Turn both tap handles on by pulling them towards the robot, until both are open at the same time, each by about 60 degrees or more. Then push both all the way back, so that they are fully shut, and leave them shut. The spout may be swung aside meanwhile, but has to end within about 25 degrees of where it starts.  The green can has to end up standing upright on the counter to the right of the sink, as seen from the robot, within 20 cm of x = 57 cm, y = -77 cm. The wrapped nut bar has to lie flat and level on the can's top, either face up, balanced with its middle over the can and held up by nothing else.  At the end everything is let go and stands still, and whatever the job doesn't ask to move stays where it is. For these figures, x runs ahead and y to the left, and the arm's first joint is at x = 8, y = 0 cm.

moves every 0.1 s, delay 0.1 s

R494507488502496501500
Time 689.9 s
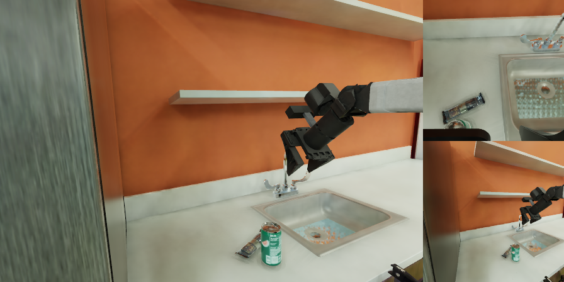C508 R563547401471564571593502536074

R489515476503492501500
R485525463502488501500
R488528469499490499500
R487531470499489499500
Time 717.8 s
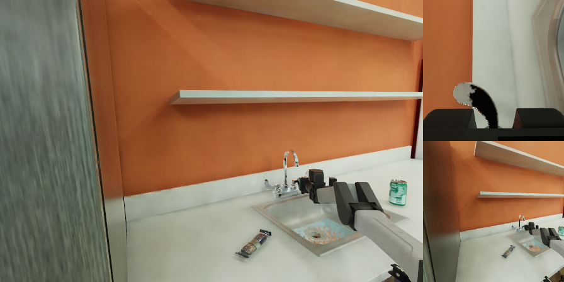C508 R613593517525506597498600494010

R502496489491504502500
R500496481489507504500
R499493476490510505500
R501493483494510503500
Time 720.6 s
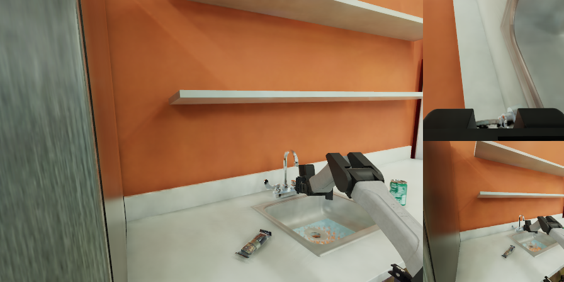C508 R607593505540526588486596478010

R499503494497502497535
R499498496499502497523
R500488500502502498500
R500487501503501499500
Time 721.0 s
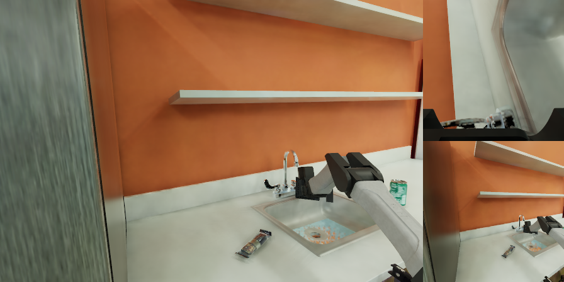C508 R607597503542530586488595473046

R500488501503501500500
R499488502503500500500
R499489502503500500500
R492486489502499501500
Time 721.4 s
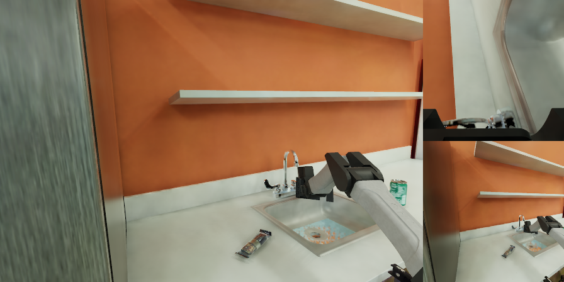C508 R607597503544529585488596473045

R485486475500499502500
R483488473
R480489474497498497500
R480494473494497493500
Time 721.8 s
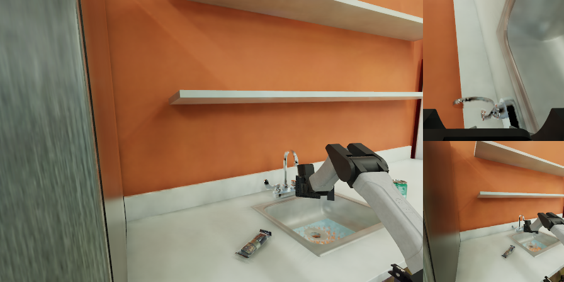C508 R603592496543529586489596473045

R482500478491496487500
R484502485490494482500
R486503489489493479505
R488506488487493478505
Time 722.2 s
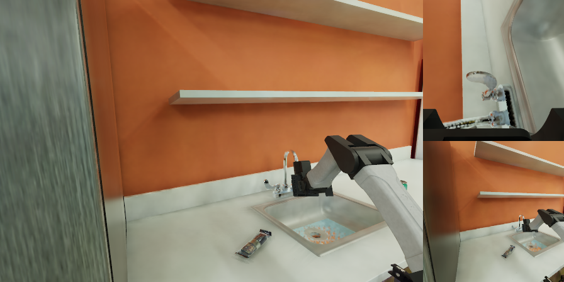C508 R596590489542530586503594466045

R488506488486493477505
R487506488486493477500
R487506488487492476500
R487507488487492476500
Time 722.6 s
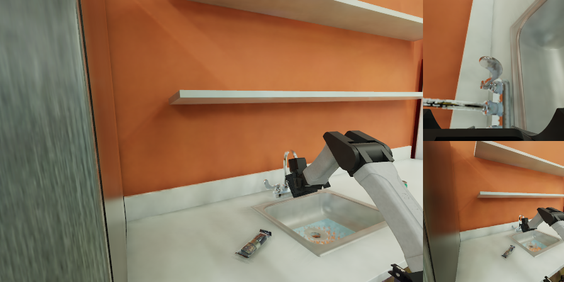C508 R591589485542531585526586456050

R488508487486492476504
R488508487486492476505
R488507487486492476505
R488506487486492477500
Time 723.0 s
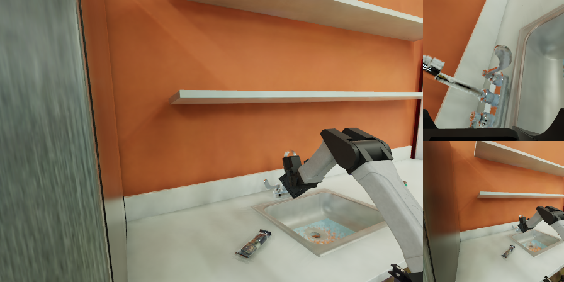C508 R586589482541532585549572450054

R488506487486492477500
R489506487486492477500
R489505488487492476500
R489505488487492476500
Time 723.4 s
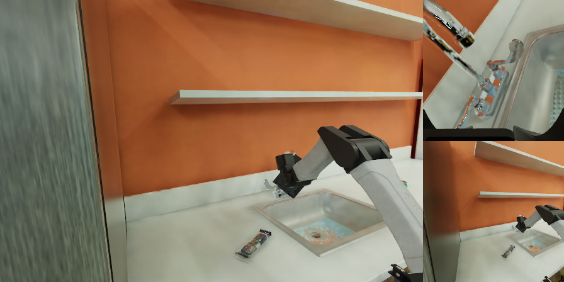C508 R581590478541533585568552447055

R489504488487492476506
R489504488487492477506
R489502489487492477505
R489500490488492477500
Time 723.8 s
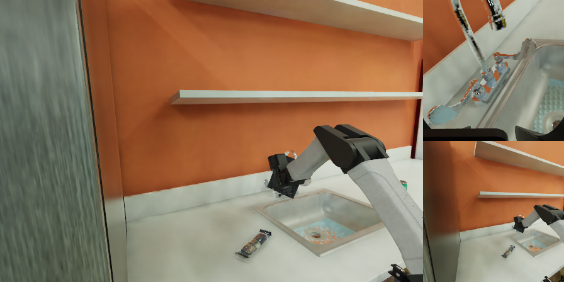C508 R576591473541535584582527449061

R479498502494494477500
R470497513499497478500
R476499516501499484500
R478514519502502487500
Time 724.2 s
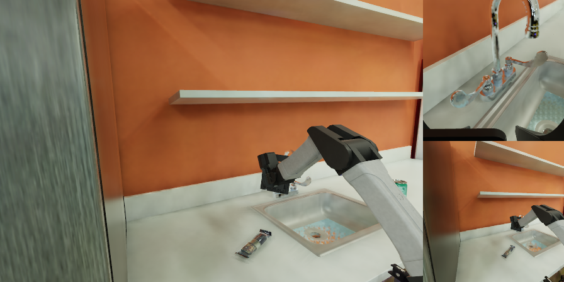C508 R568586473542529586589508455062

R482526524504505488500
R485529524504506490500
R494528524502505491500
R501522525501504493500
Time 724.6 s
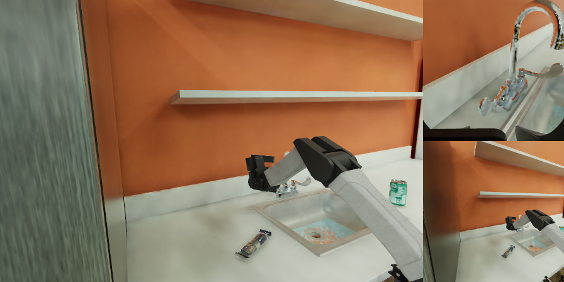C508 R561587481546517587588503453062

R507517528502503494500
R508517520501502496500
R511521516499501496500
R515524515498502497500
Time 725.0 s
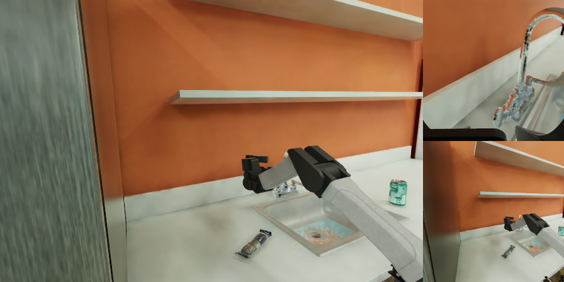C508 R559585487548511587588502452062

R516525517498502497500
R515525516498501498500
R513526514497500498500
R511526513497500498500
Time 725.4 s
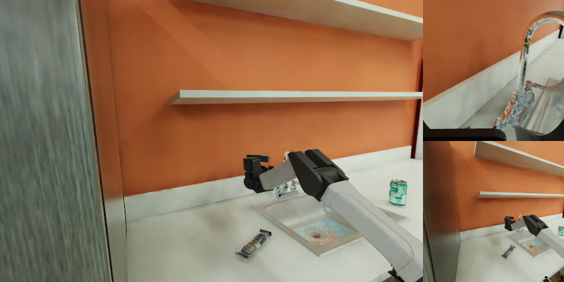C508 R561585490550509586587502450062

R510526513497500498500
R510527513497499498500
R509528510497499498500
R508529508496499498500
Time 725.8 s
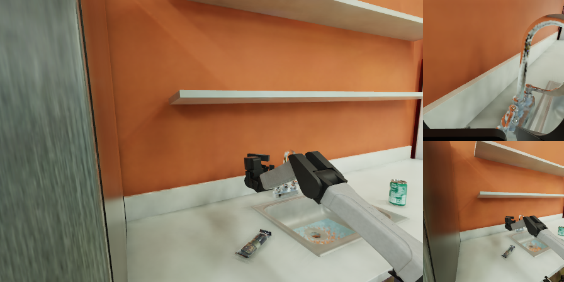C508 R563584493550507586586502450062

R507529507496499499500
R506527507497499499500
R506527506497499499500
R506527506497499499500
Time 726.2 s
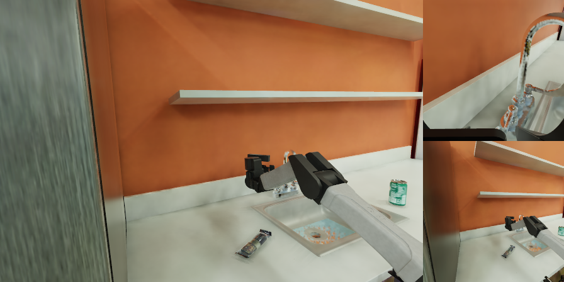C508 R563585493550507586586501450062

R506525505497499499500
R503519503
R500508502
R498498501
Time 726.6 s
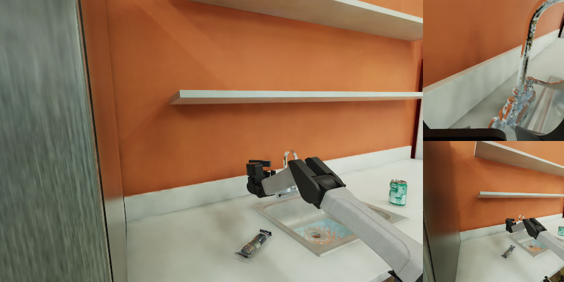C508 R565592494550510586587498450062

R498494501
R498496500
R499496500
R499496500
R499496500
R499497500
R499497500
R499497500
R500497500
R502491497
R504485495
R507479492
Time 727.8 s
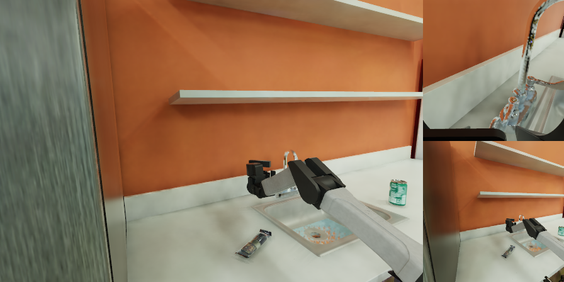C508 R565592494549509586587499450062

R508473489500499500500
R512469490500498501495
R517469491500498501495
R524476491499498501490
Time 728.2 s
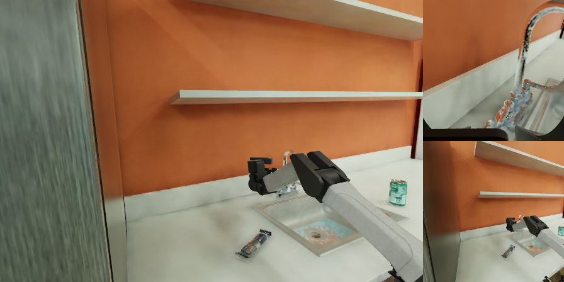C508 R566587492548510587588498452058

R529485490498498502500
R525492489496495502491
R525494488496494503500
R526495488496493503493
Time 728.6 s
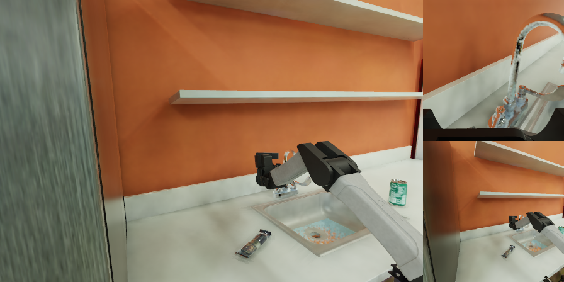C508 R571584489542513590590498457046

R527496489496491504500
R528499488494488504500
R529501487493485504500
R531503489493482504500
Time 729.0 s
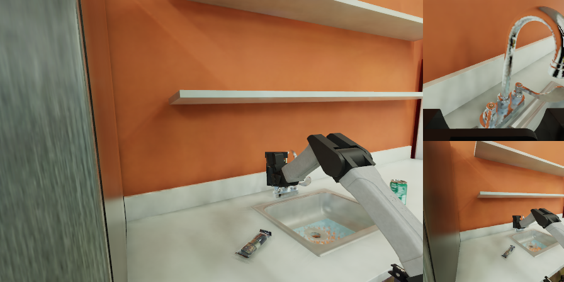C508 R577585487532520593595498468041

R530506491493480503500
R521505493495484502500
R517507493495484500500
R515509493495485500500
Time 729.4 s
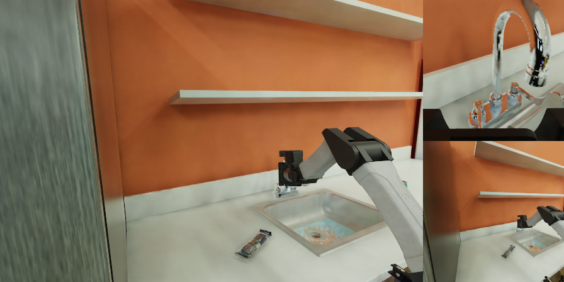C508 R586586486515525596599501484041

R515510492495485499500
R517510491496489499500
R514513491495494499500
R510515492495498499500
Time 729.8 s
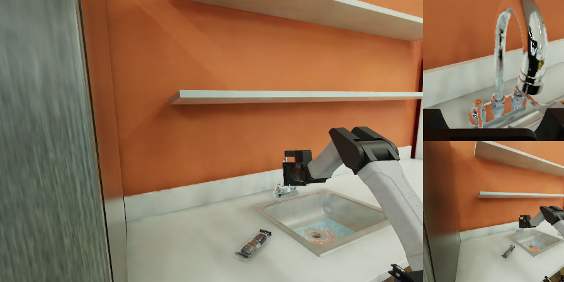C508 R589586487500526596600502499041

R507517493495500498500
R507520494495501499500
R507523495495501499500
R507524496495501499500
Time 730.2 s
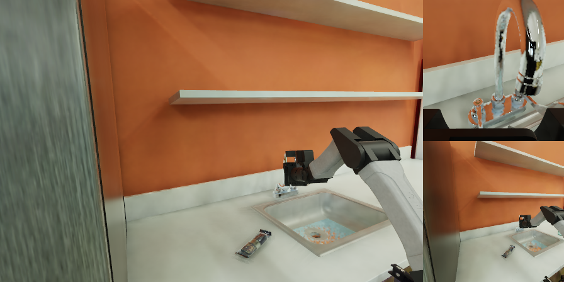C508 R589586487498526596600502501041

R507524496495501499500
R507524496495501499500
R507522496495502499500
R507520496495502500500
R507519496496502500500
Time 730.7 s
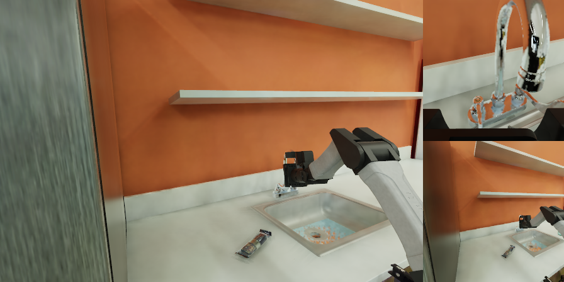C508 R589587487498527596600501502041

R507519496496502500500
R506517496496501500500
R506513497497501500500
R505509497
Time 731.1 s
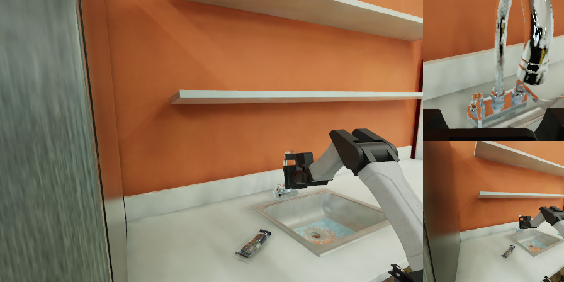C508 R589590487498529596600501502041

R504507497
R504507497
R504507498
R503506498
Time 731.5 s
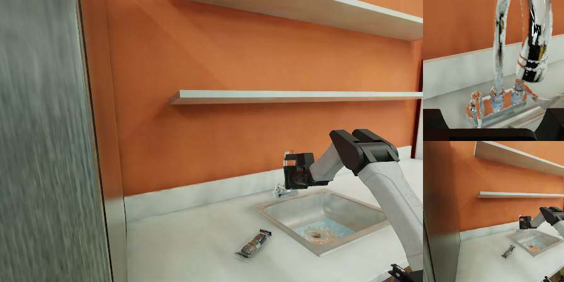C508 R589590487498529596600502502041

R502506498
R502504498
R501503498
R500502499
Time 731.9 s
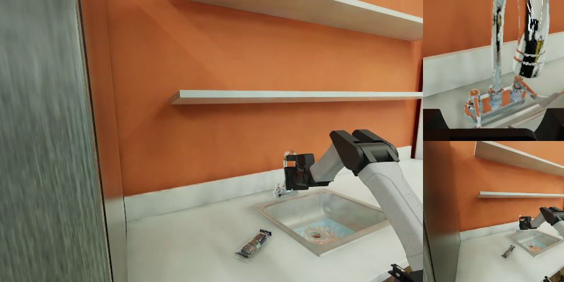C508 R590592486499530595600501501041

hold
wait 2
R485498498500504500500
R470497496501508500500
R460496496502513500500
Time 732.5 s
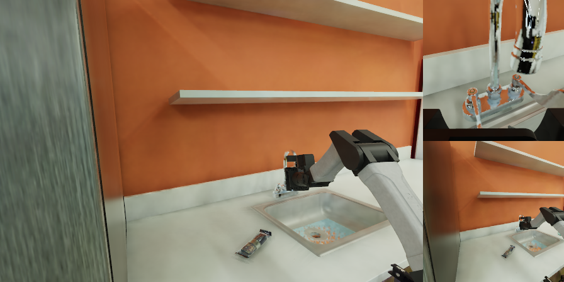C508 R591592486502531595600501498041

R447494496503514501500
R445492499506516501500
R451490503508518501500
R458487509510516501500
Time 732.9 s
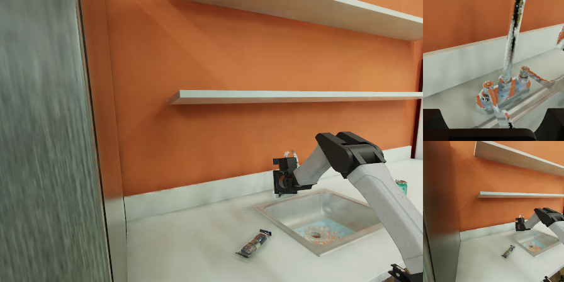C508 R579595484518530594598496482041

R464481512511514501500
R470478514511511502500
R472477515512509502500
R471476516512506502500
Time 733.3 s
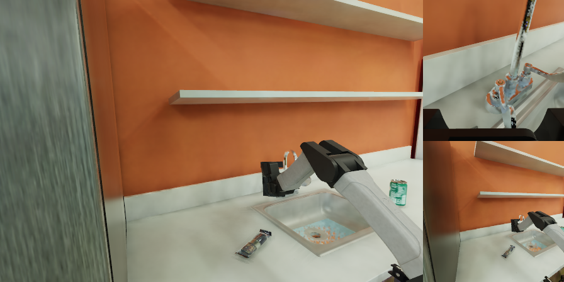C508 R571596486534524591594494466041

R469476516511504501500
R468475517511502501500
R469475516511501501500
R473475513509499501500
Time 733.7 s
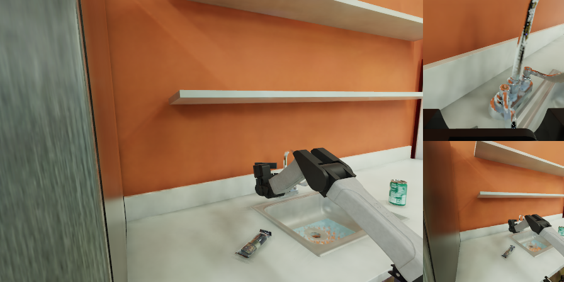C508 R568596489543517588590495457041

R474474513509497501500
R473473514509496501500
R472473515509495502500
R470472515509495502500
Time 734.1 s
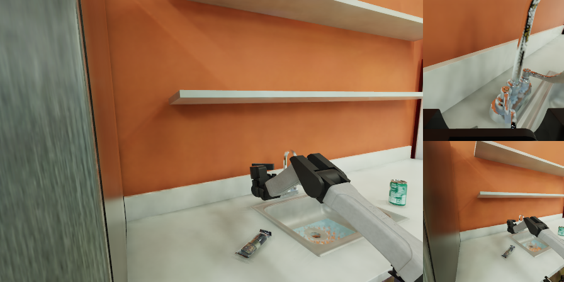C508 R568597491548514587588494453041

R468471515510495502500
R469470514509495501500
R472470511508494502500
R474470509507494502500
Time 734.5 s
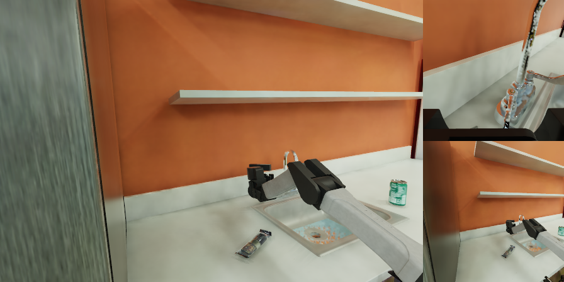C508 R566597493549511586587494451041

R475470508507494502500
R475470508507493503500
R475470508507493503500
R475470508507493503500
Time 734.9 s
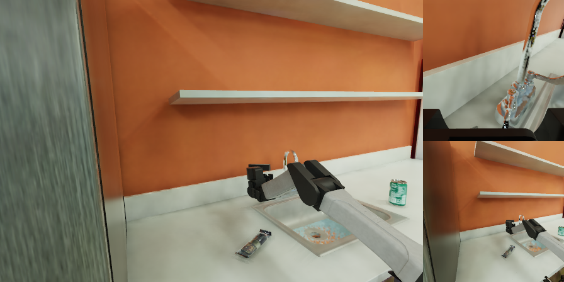C508 R566597494550511586587493451041

R476471508507493503500
R478471506507494503500
R483476504506495502500
R488484503504496502500
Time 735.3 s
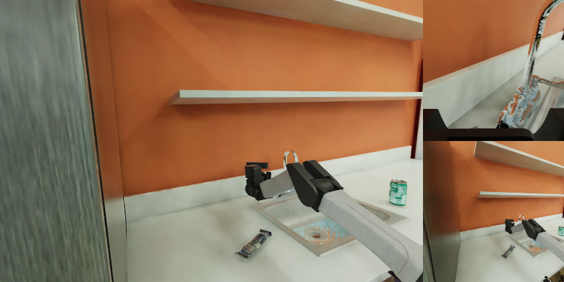C508 R563594495548509587588496452043

R489485503503496502500
R489485503503496502500
R490485503503496502500
R490486503503496502500
R490486503503496502500
R491487503503496502500
R491487503503496502500
R491487503503496502500
R491487503503496502500
R491487503503496502500
R491487503503496502500
R491487503503496502500
R491487503503496502500
R491487503503496502500
R491487503503496502500
R493486500503496502524
R495485497503496502524
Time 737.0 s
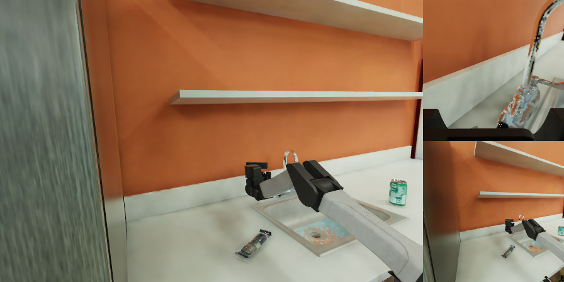C508 R562593495547508588588496453049

R496487485499499501511
R503496477495502501500
R503502474493503501500
R508512479493505500500
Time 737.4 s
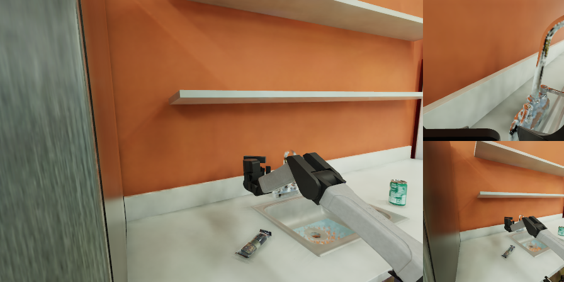C508 R555584493540506592592501460067

R515523480492507500500
R521533480490509498500
R532541479488512497500
R539544480487514496500
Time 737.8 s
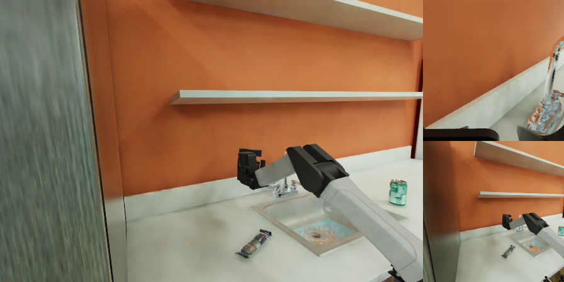C508 R547576489532505595594507468067

R541543480487515495500
R539540480488515495500
R538538480488515495500
R538537481489515495500
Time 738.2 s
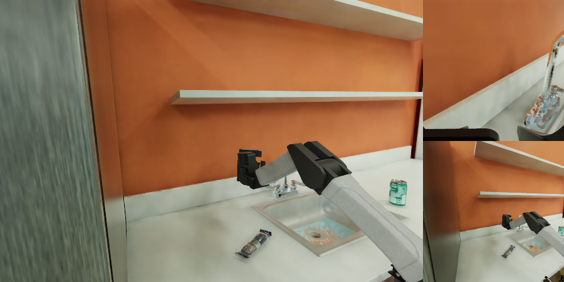C508 R546577487531508595595507468067

R540538484490515495500
R543539486490515494500
R544541487489516493500
R544541487489515493500
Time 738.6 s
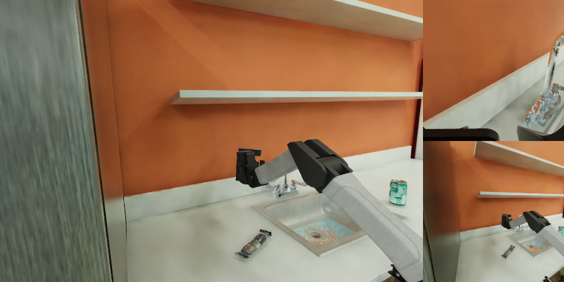C508 R545577486530509595595507469067

R544541487490515494500
R539534489492515494500
R534523493495513495500
R527514496497511497500
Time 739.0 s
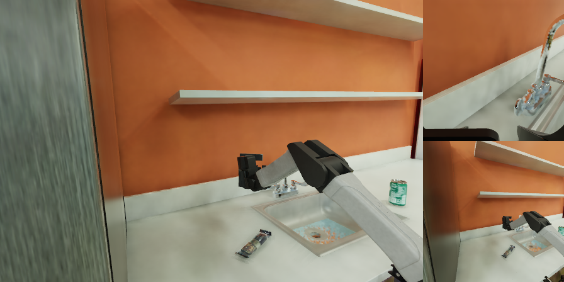C508 R549583483535514593593502464067

R518513496498508498500
R508511496498505498500
R501510497
R499509498
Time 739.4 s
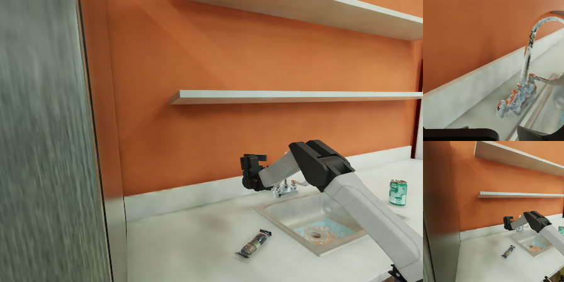C508 R555584482543514589590500456067

R497509499
R497509500
R498509500
R499507500
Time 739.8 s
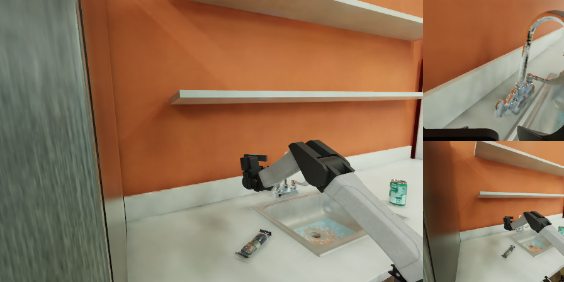C508 R556585482544514589589499455067

R499503501
R498500501
hold
hold
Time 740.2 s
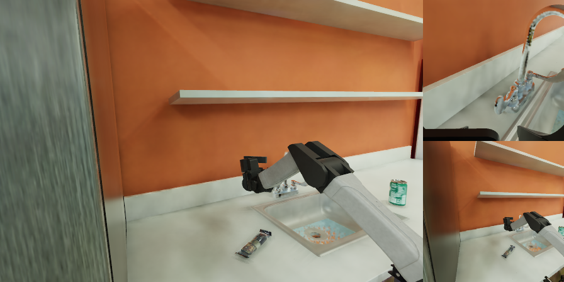C508 R556587482544515588590498456067

R499499501
R499498501
R499498501
R499498501
R499498501
R499498501
R499498501
R511499491498498502500
R523500482495498503500
R531497473494497504500
R527479483499499505500
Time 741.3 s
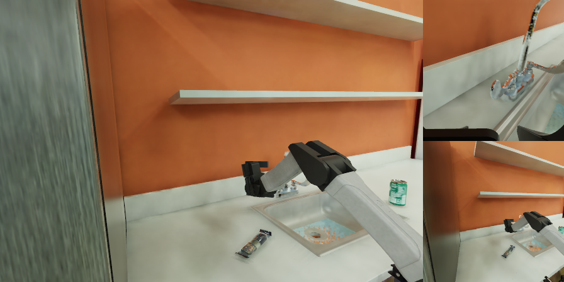C508 R558594477542522588591494459067

R531467494503497506500
R533467499503494506500
R540476498501492505500
R532480498501494504500
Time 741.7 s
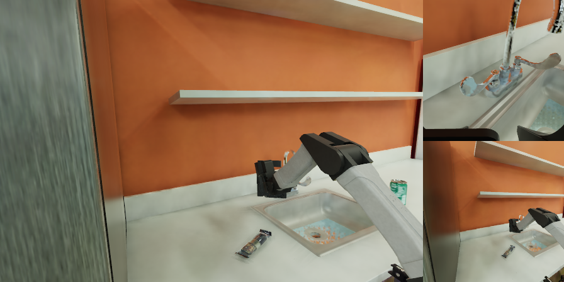C508 R569593474538527588592496461067

R530483499501492503500
R531482500501490502500
R533481501501488502500
R529478501502491501500
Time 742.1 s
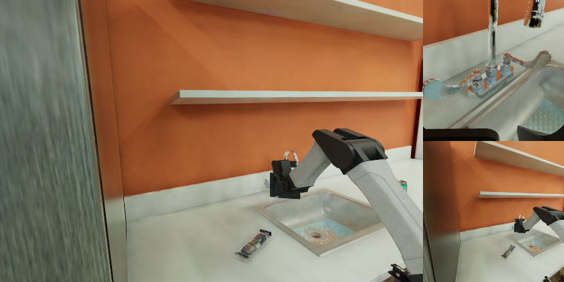C508 R581595473532532589594499467067

R530477504502491500505
R530478506502489500505
R533479507502487500500
R527479505503490500500
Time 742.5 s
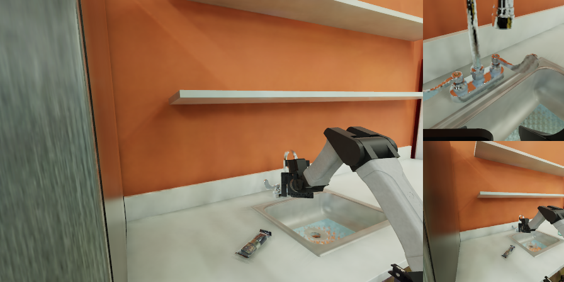C508 R593596475525534591596500474072

R527478511504491499500
R525479518505491499500
R527480526506489499500
R522483523505492498500
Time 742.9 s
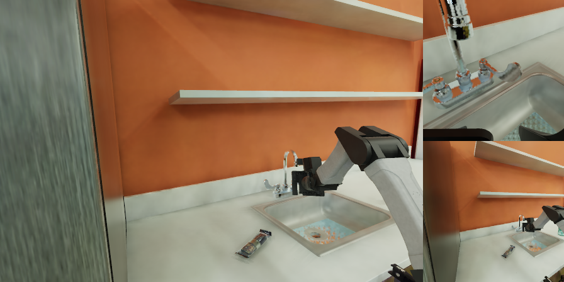C508 R603594478518533593598502480072

R525494521503493498500
R524499524503493498500
R526499530504492498500
R522496521503494498500
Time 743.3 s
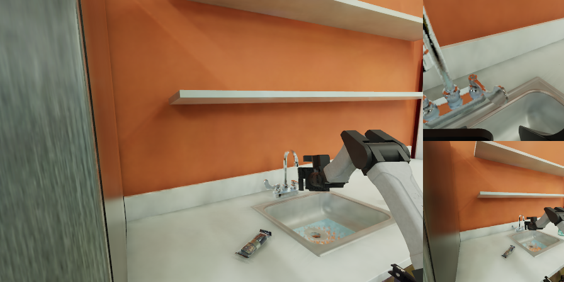C508 R611593486512530595599502486072

R526493519504495498500
R529490521506496498500
R530490521507496498500
R531494521507497498500
